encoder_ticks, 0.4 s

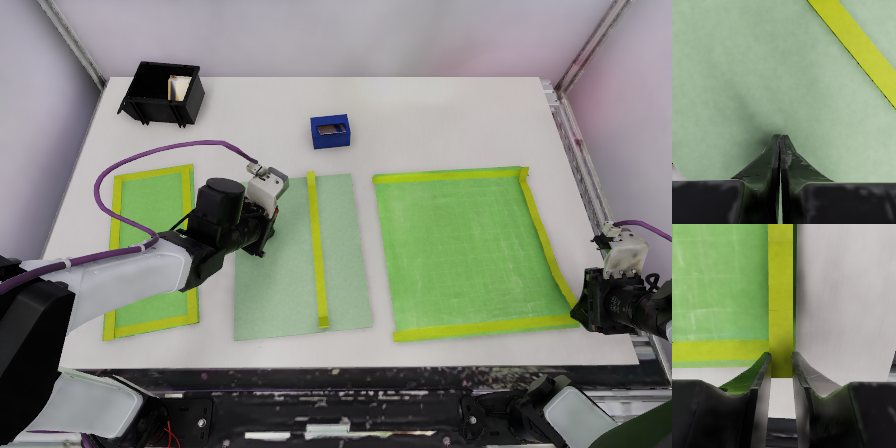R joints -49 66 34 -39 -23 -48, 170 -431 41, 49 4 -87, 7 -100 0, 16. L joints -25 93 38 12 6 7, 339 131 23, 61 -42 -67, -56 -83 0, 0. Camera 3 8 709, 45 -1 -89, -1 -100 1
1493,2798,2430,1607,1789,1506,16,1764,3106,2484,2188,2120,2124,0

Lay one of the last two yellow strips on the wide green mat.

1474,2825,2447,1588,1763,1424,0,1763,3118,2481,2157,2116,2125,0
